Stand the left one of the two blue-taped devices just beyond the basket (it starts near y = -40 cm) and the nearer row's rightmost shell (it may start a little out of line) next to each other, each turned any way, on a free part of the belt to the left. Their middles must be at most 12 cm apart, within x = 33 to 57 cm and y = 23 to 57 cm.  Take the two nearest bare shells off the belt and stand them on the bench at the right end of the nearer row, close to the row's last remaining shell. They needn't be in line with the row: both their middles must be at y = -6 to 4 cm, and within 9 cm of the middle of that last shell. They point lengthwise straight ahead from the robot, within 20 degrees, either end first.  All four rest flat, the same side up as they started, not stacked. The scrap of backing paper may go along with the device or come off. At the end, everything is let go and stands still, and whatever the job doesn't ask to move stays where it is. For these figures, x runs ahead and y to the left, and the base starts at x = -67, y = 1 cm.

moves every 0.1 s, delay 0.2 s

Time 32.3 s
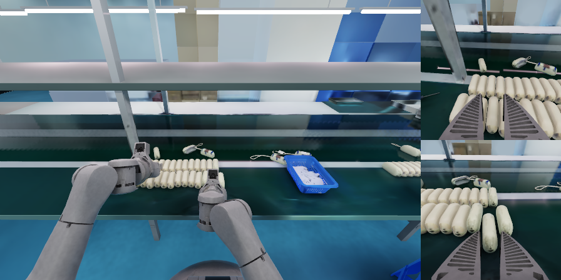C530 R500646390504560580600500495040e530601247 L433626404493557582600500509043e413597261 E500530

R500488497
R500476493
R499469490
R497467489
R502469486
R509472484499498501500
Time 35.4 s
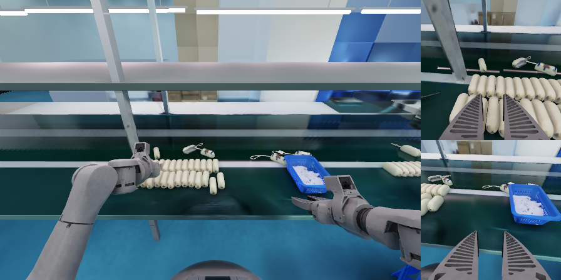C530 R582626354492564577600500510054e597590214 L433626404493557582600500509043e413597261 E500530

R531506484498498500500
R532505485e512478482
R532505485498499499500
R532504485498498499505
R532504485498498500505
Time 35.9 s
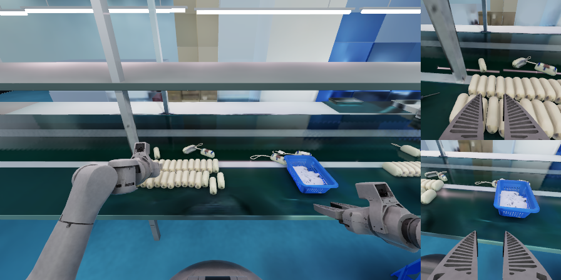C530 R597627348491565576599500512055e602581205 L433626404493557582600500509043e413597261 E500530

R533505485
R533504486499499500500
R533503486499498500500
R533503486
R533503487498498500505
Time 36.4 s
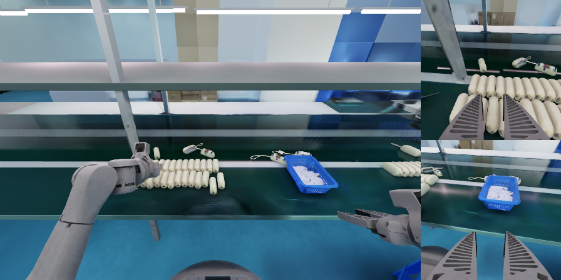C530 R616628341488566574599500516059e606572199 L433626404493557582600500509043e413597261 E500530

R533502487498498500505
R531502488e503496501
R526502490e501499501
R521500494500499500500
R512499497
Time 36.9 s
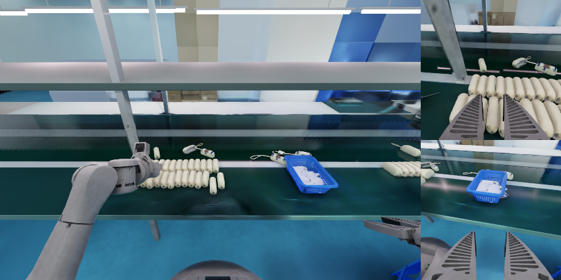C530 R632629334487568572598500518063e609568198 L433626404493557582600500509043e413597261 E500530

R509500497
R510501497
R510501497
R508500497
R507500498
